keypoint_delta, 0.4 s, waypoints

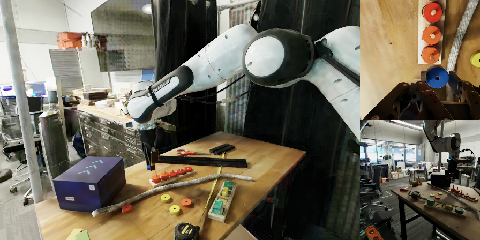R -139 375 724, 2 100 1, 49 0 -87, 36. Camera 471, -1 25 97, 100 5 0

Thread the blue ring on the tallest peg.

R499505505515501467481500528
